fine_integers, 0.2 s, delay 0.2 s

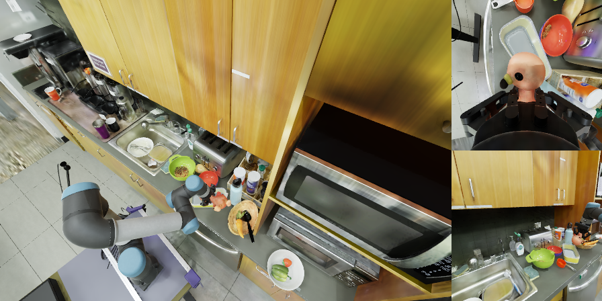R 487 -90 173, 29 -9 -95, 95 11 28, 30. Camera 80 -481 1316, 51 36 -78, 58 -81 0
48704,-8996,17324,19167,21216,1861,3046

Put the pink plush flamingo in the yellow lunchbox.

50542,-1240,16019,14257,24210,696,28
